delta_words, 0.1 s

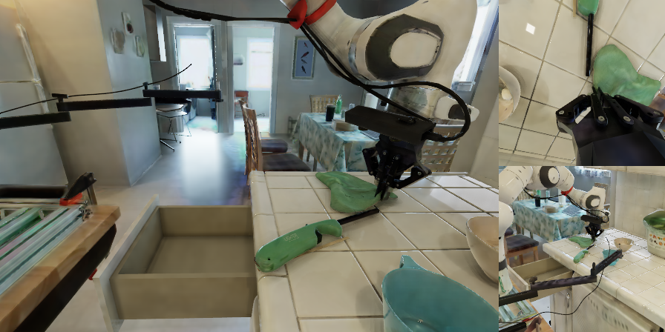R 285 233 453, -4 100 7, -47 -8 88, 9. Camera 263, 0 36 93, 100 -1 0

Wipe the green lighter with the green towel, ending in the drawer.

R left 5 up 3 near 2 tipaway 0 close 9
